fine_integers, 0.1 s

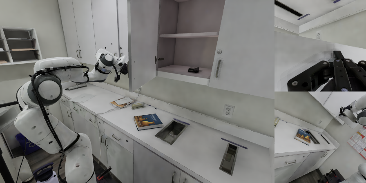R 549 78 510, 63 -56 -54, 67 74 1, 1. Camera -184 -505 755, 72 61 -35, 65 -76 0
54882,7763,51009,7851,20266,-4139,120

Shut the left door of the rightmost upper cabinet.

57107,-296,50573,6981,20364,-3874,154
